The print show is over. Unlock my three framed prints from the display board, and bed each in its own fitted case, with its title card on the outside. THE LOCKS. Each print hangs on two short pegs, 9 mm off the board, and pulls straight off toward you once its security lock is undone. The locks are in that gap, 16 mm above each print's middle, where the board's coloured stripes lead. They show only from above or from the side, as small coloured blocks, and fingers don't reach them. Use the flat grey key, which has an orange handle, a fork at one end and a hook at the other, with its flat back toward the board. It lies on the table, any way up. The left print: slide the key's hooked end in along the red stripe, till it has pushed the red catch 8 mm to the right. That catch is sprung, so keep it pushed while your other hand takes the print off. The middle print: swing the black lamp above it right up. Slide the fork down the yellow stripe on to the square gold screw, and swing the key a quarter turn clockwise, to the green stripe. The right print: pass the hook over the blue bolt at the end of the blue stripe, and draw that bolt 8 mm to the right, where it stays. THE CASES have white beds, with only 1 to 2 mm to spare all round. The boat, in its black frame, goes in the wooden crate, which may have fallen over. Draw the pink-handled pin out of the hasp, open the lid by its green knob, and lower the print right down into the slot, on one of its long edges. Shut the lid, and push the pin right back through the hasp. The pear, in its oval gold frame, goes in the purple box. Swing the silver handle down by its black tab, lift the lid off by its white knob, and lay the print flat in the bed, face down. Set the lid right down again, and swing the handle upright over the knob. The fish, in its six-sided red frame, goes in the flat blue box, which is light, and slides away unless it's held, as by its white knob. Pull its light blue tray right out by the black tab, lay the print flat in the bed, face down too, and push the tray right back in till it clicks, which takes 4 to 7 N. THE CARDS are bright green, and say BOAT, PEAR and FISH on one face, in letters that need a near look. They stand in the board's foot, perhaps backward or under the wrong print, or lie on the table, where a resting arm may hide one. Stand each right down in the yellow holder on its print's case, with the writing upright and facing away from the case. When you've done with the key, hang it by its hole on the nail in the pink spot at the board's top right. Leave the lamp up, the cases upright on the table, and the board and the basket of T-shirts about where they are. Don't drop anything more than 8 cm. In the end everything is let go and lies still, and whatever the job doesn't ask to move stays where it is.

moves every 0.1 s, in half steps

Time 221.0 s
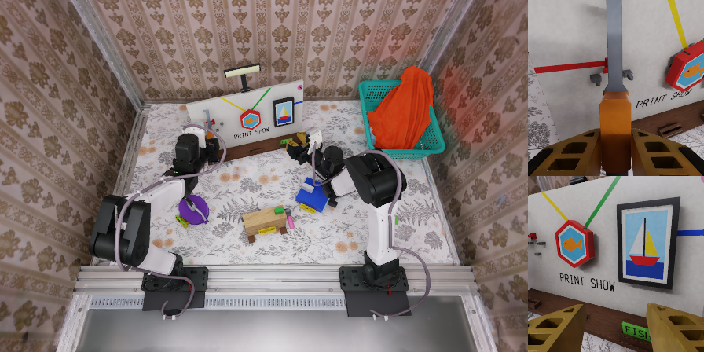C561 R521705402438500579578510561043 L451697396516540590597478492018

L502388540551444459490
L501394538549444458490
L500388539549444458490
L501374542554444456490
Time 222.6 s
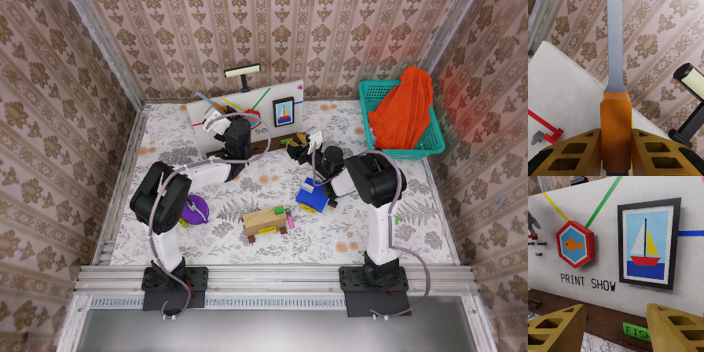C561 R521705402438499579578510562043 L462677409459506591570438536018

L481460529519494487490
L485468535519494487490
L489472539519496487490
L491474540519498487490
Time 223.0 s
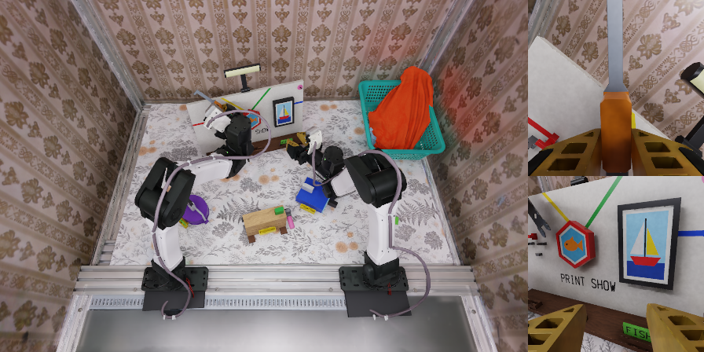C561 R521705402438499579578510562043 L461679413457506590569438537018

L491466531519498487490
L489458530519500487490
L490456528521500487490
L487456529521500487490
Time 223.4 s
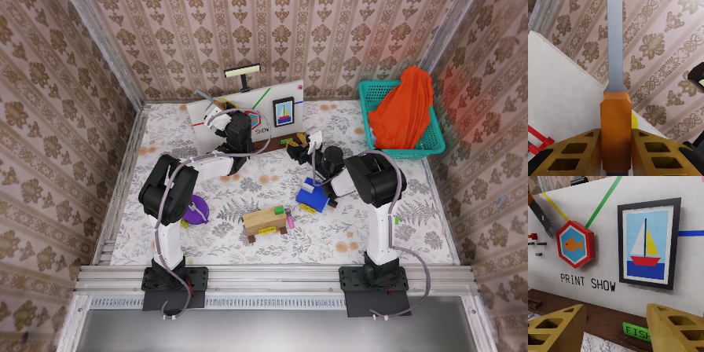C561 R521705402438499579578510562043 L461680415455505589568437538018

L488462532518500488490
L490464533518502488490
L491464535518502488490
L488464536518502488490
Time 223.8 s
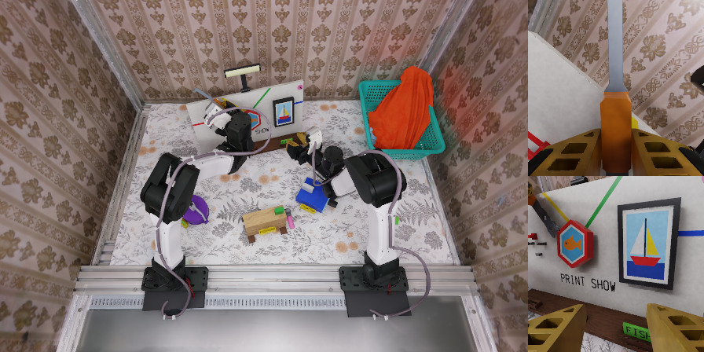C561 R521705402438500579578510562043 L460680416454505589568437538018

L490464533518504488490
L491464529516504488490
L492462527516504488490
L492464527516504488490
